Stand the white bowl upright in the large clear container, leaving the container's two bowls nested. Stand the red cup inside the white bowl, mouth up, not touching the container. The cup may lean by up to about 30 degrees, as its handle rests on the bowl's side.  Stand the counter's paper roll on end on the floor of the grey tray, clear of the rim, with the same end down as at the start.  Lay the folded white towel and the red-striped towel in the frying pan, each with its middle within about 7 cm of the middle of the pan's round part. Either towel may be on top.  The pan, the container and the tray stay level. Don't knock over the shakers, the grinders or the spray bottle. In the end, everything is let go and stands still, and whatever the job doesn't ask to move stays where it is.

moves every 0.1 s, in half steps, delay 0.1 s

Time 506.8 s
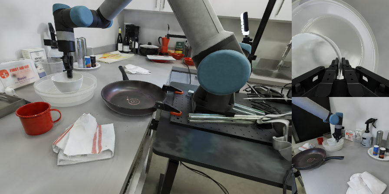C528 R410568423506598480473521594007

R501506506
R502504504
hold
hold
hold
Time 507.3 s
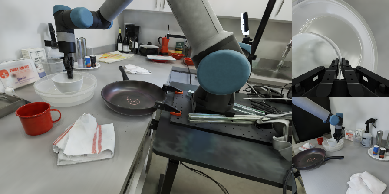C528 R410570424506598480473520594007

hold
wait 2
R498498499500500500527
R498498499500500500527
R498498499500500500527
R498498499500500500527
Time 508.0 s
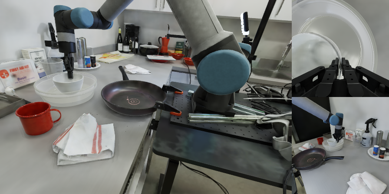C528 R410570424506598480473520594012

R498470506500500500517
R497440510
R493392512
R490352515503500503500
R492342478507500503500
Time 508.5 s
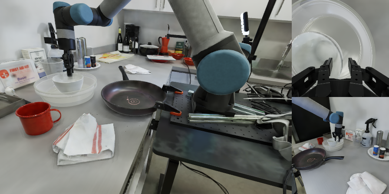C528 R410564424506598480473521594034

R493342441510500503500
R499388386512500504500
R503432346515500504500
R508476317516500505500
R512504302516500505500
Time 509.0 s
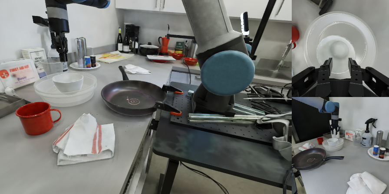C528 R409546414505599484473516595034

R514520301516500505500
R515528305513500506500
R514530319513500506500
R513530334512500504500
R511526358510500503500
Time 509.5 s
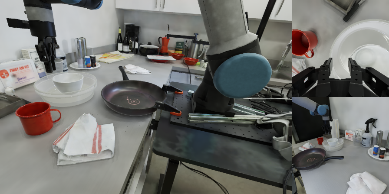C528 R411549387503600491473509596034

R509522377507500503500
R509518402506500502500
R507514421
R504510447
R503506467
